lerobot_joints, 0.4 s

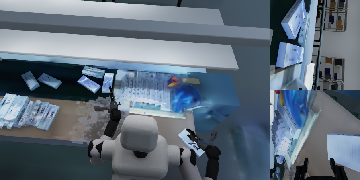R joints -56 24 47 -119 125 52 -25, 255 -368 108, 67 38 -64, -53 -37 -76, 51. L joints 1 10 13 -100 -102 -32 14, 550 270 153, 94 27 -19, 15 14 98, 69. Camera -182 27 1341, 54 3 -84, 8 -100 2
{"right_j1.pos": -55.8, "right_j2.pos": 24.0, "right_j3.pos": 46.6, "right_j4.pos": -118.7, "right_j5.pos": 124.8, "right_j6.pos": 51.9, "right_j7.pos": -25.4, "right_grip.pos": 73, "left_j1.pos": 1.2, "left_j2.pos": 10.1, "left_j3.pos": 13.1, "left_j4.pos": -99.6, "left_j5.pos": -101.8, "left_j6.pos": -32.4, "left_j7.pos": 13.9, "left_grip.pos": 98}

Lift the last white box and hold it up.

{"right_j1.pos": -61.5, "right_j2.pos": 16.3, "right_j3.pos": 52.3, "right_j4.pos": -111.0, "right_j5.pos": 111.3, "right_j6.pos": 56.8, "right_j7.pos": 2.0, "right_grip.pos": 74, "left_j1.pos": 6.2, "left_j2.pos": 10.3, "left_j3.pos": 18.4, "left_j4.pos": -106.5, "left_j5.pos": -98.3, "left_j6.pos": -32.4, "left_j7.pos": 12.9, "left_grip.pos": 100}
